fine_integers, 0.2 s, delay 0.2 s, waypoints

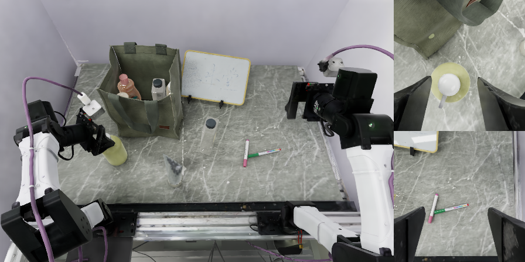R 280 -301 319, 82 2 -57, 2 -100 0, 88. L 255 305 176, 55 -61 -57, -72 -69 4, 65. Camera -126 34 852, 51 -4 -86, -1 -100 4
27963,-30064,31941,-27772,-218,-14470,8806,25452,30502,17584,22915,-9427,11724,6543

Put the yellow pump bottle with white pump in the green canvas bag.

27964,-30053,31954,-27749,-238,-14468,8780,26058,30894,15784,23141,-9617,12079,6553
